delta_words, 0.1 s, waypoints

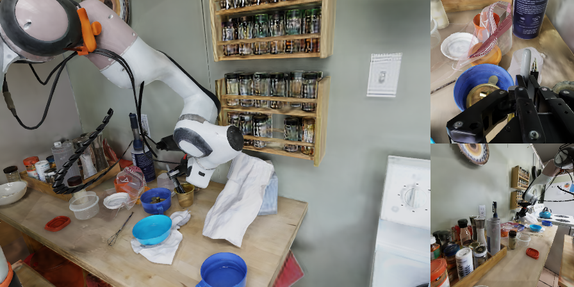R -182 435 854, -63 55 55, 67 3 74, 10. Camera 547, -3 36 93, 100 8 0

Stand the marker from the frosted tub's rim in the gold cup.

R right 3 down 5 away 1 tipaway 1 tipright 1 close 10
